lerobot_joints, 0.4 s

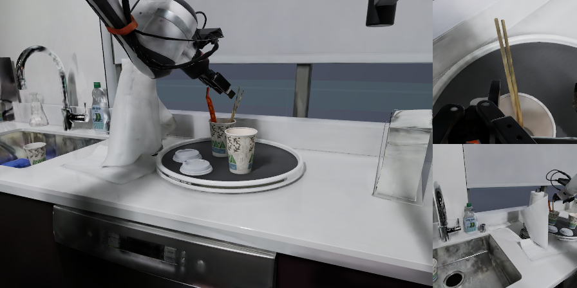R joints -21 21 8 -107 -84 165 -82, 751 -163 222, 67 -39 -63, -56 -82 -9, 62. Camera -49 -541 310, 86 44 -27, 46 -89 0
{"j1.pos": -21.2, "j2.pos": 20.6, "j3.pos": 7.9, "j4.pos": -106.6, "j5.pos": -83.7, "j6.pos": 165.5, "j7.pos": -81.7, "grip.pos": 74}

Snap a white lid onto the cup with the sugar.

{"j1.pos": -24.1, "j2.pos": 11.2, "j3.pos": 12.1, "j4.pos": -118.3, "j5.pos": -55.7, "j6.pos": 154.0, "j7.pos": -91.3, "grip.pos": 100}
